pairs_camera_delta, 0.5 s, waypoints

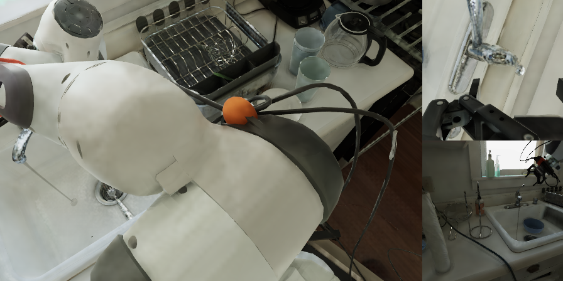R -394 -161 733, -58 7 81, -67 -61 -42, 84. Camera 816, 0 -46 -89

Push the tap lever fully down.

position x=-14 y=-4 z=+9 rotation rx=+0.2 ry=-0.5 rz=+1.6 grip=+1
